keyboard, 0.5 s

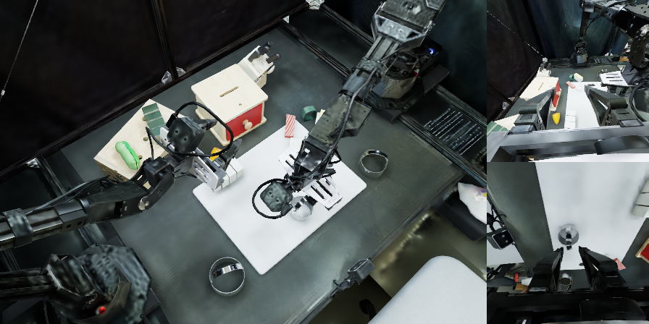R 144 741 353, 3 100 3, -61 0 79, 31. L -35 600 422, 67 17 73, 72 9 -69, 60. Camera 833, 0 86 51, 100 0 0

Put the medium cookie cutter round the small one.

R> d111 r9 w64 e30 z2
